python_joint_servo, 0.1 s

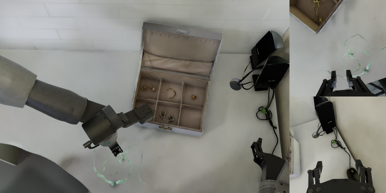R joints -8 20 -2 -124 29 60 -12, 467 -223 213, 80 11 -59, 14 -99 0, 72. L joints -84 47 117 -117 -141 33 58, 279 154 88, 2 -1 -100, -42 -91 0, 23. Camera 156 -27 1119, 27 16 -95, 51 -86 0
right.servo_j([-0.143, 0.344, -0.039, -2.173, 0.511, 1.048, -0.208])
right.gripper.move(0.072)
left.servo_j([-1.459, 0.818, 2.036, -2.047, -2.454, 0.580, 1.010])
left.gripper.move(0.023)

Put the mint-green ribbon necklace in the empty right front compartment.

left.servo_j([-1.385, 0.849, 2.028, -2.101, -2.480, 0.421, 1.083])
left.gripper.move(0.024)
